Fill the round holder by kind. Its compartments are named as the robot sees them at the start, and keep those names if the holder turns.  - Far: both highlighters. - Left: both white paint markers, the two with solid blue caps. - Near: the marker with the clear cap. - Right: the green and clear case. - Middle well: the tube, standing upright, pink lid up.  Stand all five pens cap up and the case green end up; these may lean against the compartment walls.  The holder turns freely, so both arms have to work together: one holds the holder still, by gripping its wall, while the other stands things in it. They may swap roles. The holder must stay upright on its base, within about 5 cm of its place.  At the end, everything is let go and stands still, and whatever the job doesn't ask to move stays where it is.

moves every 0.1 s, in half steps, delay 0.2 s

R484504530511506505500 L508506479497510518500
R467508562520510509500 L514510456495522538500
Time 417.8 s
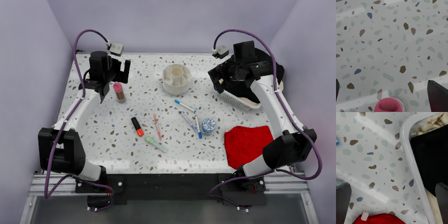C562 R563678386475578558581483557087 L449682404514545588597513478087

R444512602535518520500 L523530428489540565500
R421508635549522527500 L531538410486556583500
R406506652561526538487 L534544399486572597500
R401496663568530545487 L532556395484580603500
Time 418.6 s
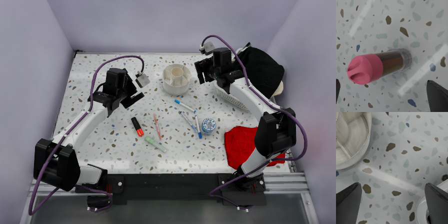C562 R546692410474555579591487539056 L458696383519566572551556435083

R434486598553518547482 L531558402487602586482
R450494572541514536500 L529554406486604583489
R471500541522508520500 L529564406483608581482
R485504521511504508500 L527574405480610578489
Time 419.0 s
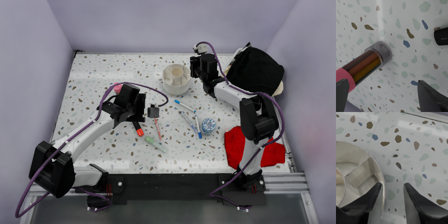C562 R535700426474533591596498528023 L465705368520580556490559420064

R492496509507502505500 L524576409479608573493
R495490504506500502500 L522578413476604569500
R495488504506500502500 L516570435476580556500
R495488504506500502500 L515562454476560544500
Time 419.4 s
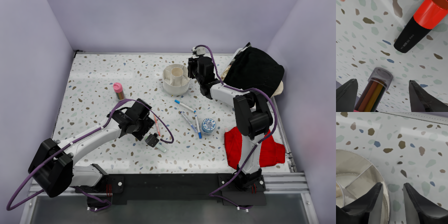C562 R534704429475531592596501526022 L471714356516589542439542433050

R495488504506500502500 L504548476481530528500
R495488504506500502500 L500534490486510517500
R495488504506500502500 L496516492492502509500
R495488504506500502500 L493506493494500505500
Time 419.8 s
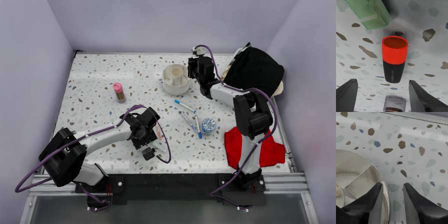C562 R534704429475531592596501526022 L474726348506596526413517454050

R495490504 L495498494
R495492504 L495498494
R496496502 L495498494
L495498494
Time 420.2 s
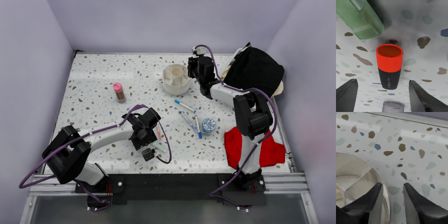C562 R533703429475529592596501526022 L473728348504597524412515454050

L495498494
L495498494
L496498495
L498496496
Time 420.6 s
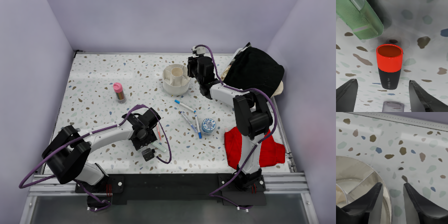C562 R533702429474527593596501526022 L473728348504597524412515454050

L500496497
L502494501
L505494503
L504494505
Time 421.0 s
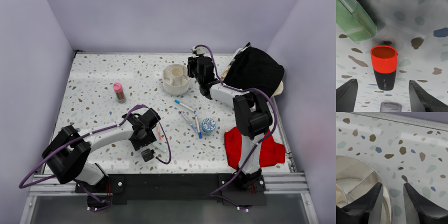C562 R533702429475528593596501526022 L472728347502597522412513454050

L505498503
L502500501
hold
R494516498496500499500 L502512501498500503500
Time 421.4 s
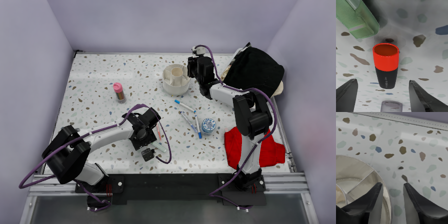C562 R533703429475528593596501526022 L473727347502597523412513454050

R488532496492498497500 L500526500493500507500
R487542498492498497500 L500540500486500512500
R490544500492498497500 L498548499485500514500
R498534503494500498500 L498542499486500512500
R504524505496502499500 L500534497490500510500
R504512505 L497524493493500507500
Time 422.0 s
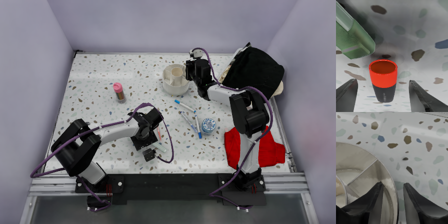C562 R531710429474532591596500527022 L473733347496599517412504453050

R505506503498502499500 L492520490495500507500
R505498503 L493510493498500503500
R505494503 L496506495
R503494502 L496506495
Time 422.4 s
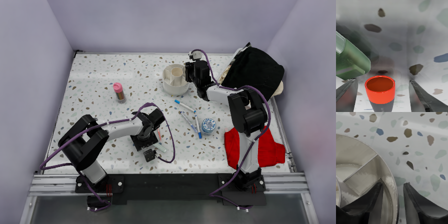C562 R531713429475534591596500527022 L472736347493599513412500453050

R503494502 L496506495
R503494502 L496506495
R503494502 L496506495
R503494502 L496506495
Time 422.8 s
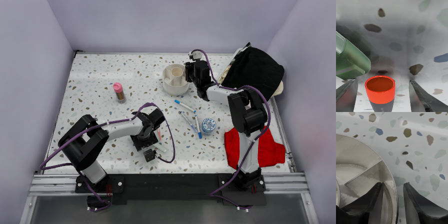C562 R532713429475534591596500527022 L472736347493599513412500453050

R503494502 L496506495
R503494502 L496506495
R502492504 L496506495
R501490506 L496506495
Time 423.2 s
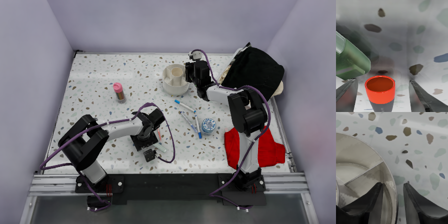C562 R532713428475535590596500527022 L472736347493599513412500453050

R501488506 L496506495
R501488506 L496504495
R501490506 L496504495
R502492504 L496504495
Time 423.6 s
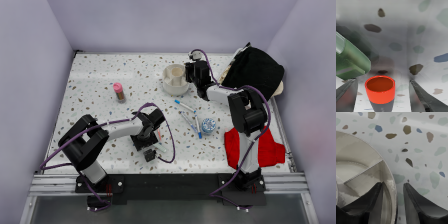C562 R532713428475536590596499527022 L472736347493599513412500453050

R500494503 L496504495
R500496500 L495504497
R500496500 L496504495
L496504495
L495504497
L495504497
R500496500 L498504496
L498504496
L497504498
L497504498
L498504496
R500496500502498501478 L498504496498500499460
R500496500502498501478 L498504496498500499460
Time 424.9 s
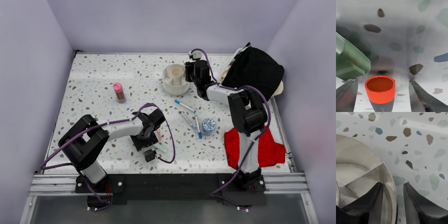C562 R532713429475535590596500527022 L472736347492599514411500454050

R498498499502498501488 L495504494498500499461
R497500498500498500495 L497504493498500499475
R497500498500498500495 L497504493498500499475
R498500499500498500495 L497504493498500499475
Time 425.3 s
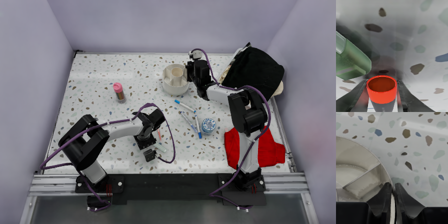C562 R532712429475534591596500526006 L473736347492599514411500454026

R499496502 L498494496501500496490
R501492506503496500495 L500484497505500493490
R497492508503490500495 L502464501509498487490
R493494510503486500495 L503446502515498481490
R489494512503476500495 L518410523528490466490
R483496515501468498495 L535378544541484451490
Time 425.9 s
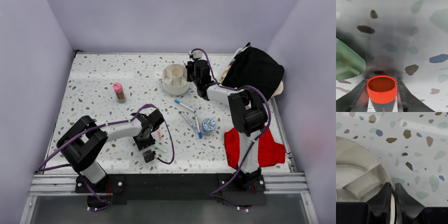C562 R532712429474534590596500528006 L471736346493599515411500454026

R476498517501456498495 L549378573540460443490
R467498519501448498495 L557394593532438440490
R462500520502444501495 L570400627526418431490
R457500516502440501495 L590388655529406420490
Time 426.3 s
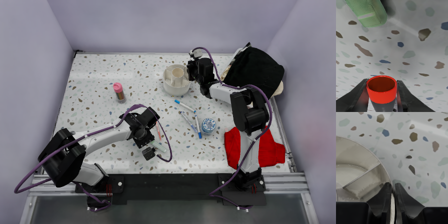C562 R531712430463535586592499540006 L473724349506596527418520447026

R458500515502444501495 L598372671528404410490
R462498513502448501495 L600364675530406404490
R469498510502458501495 L599362676526412399490
R474498509500468503495 L599360673526416396490
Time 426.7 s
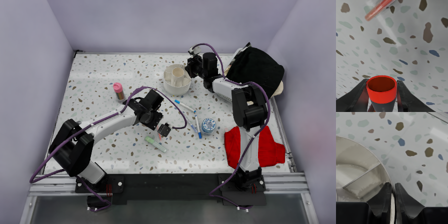C562 R528712434444535575580499560006 L482715367517591539455542421026

R480496508500478503495 L597356675524424392490
R483496507500484503495 L596348677524428388490
R486500502500490503495 L596342677524434385490
R490506500498496503495 L595334678526438382490
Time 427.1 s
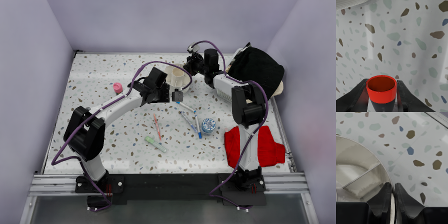C562 R526711435435535568572499569006 L493706389531579553509553416026

R492506501 L592328676525442376490
R492506501 L588322671529446371490
R492506501 L579320660529454371490
R492506501 L572318645531462375490
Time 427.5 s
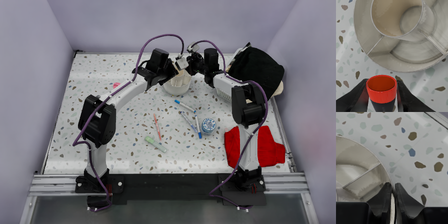C562 R526711435434535567571499570006 L504697412542561567557539428026

R492506501 L555344614532474398490
R482502497499494504495 L553362585535484415490
R475502494499492504495 L550380544536496442490
R475502494499492504495 L553386522536504459490
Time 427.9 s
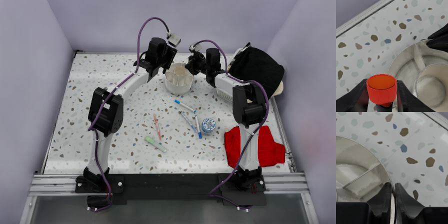C562 R529712436436535569573498568005 L507692431544544579583513446026

R476500493500492503495 L553394505532510471490
R477500491500492503495 L553402498527512475490
R480500491500492503495 L554404496526512477490
R480500491500494503496 L552404495524514476490
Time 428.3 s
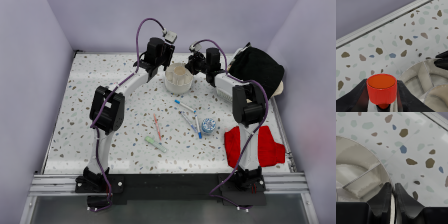C562 R528712437436535569573499568005 L507692437542536584588507453026

R481500492500494503495 L552404495524514476490
R485500494 L555404494524514476490
R486500495 L555402494526514477490
R489500495 L556402493526516477490
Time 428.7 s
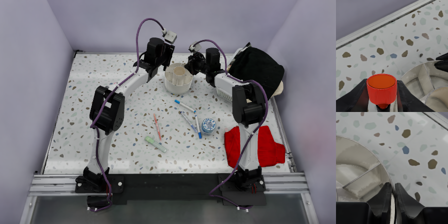C562 R528712437435535568572500569005 L506692437541536584589507454026

L556406493523516477490
R505500503 L556412490522516476490
R507500505 L554414489520516478490
R508500506 L551418489519514479490
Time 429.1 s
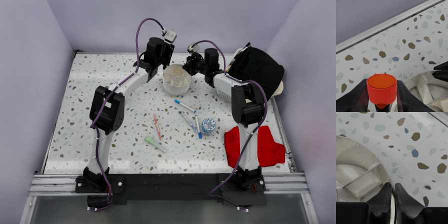C562 R525712435432534565569501572006 L506691437541534585589507455026

R507500505 L551420489519514479490
R507500505 L551420489519514479490
R507500505 L551420489519514479490
R507500505 L550424488516514480490
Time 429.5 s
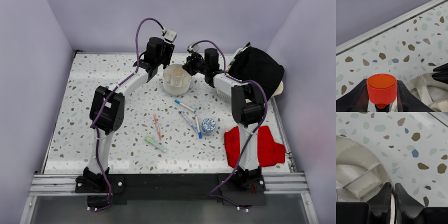C562 R525712435432534565569501572006 L506690438541533585589507455026

R507500505 L550424488516514480490
R507500505 L550424488516514480490
R507500505 L550424488516514480490
R508500506 L550424488516514480490
R507500505 L550424488516514480490
R507500505 L548426487515514481490
R507500505 L548428487515514481490
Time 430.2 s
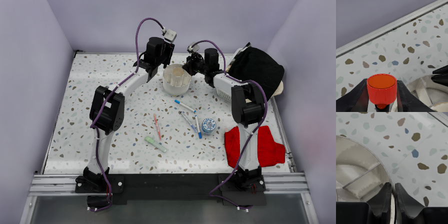C562 R525712435432534565569501572006 L506690438541532585589507455026

R507500505 L548428487515514481490
R508500506 L548428487515514481490
R508500506 L545434485514514483490
R520502509500508497495 L506450499512502496490
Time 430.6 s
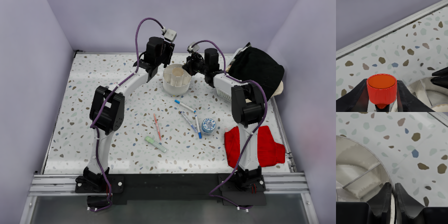C562 R524712435431533565569501573006 L510688437545529584588504452026

R548504522499516494495 L444460532512484504490
R552502524502516494496 L440466534511484505490
R552502524502516494496 L439468535511482505490
R550502523502516494496 L439472535510482507490
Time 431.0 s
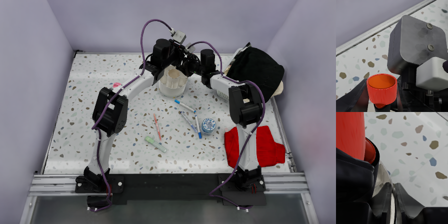C562 R519712433428532561565502576005 L522684431557524579582498442025

R543504518499514494496 L446476533510482507490
R542504517499512494496 L449478531508484506490
R532502513499510494496 L464490521505486506490
R519504504499506494496 L486508510503492507490
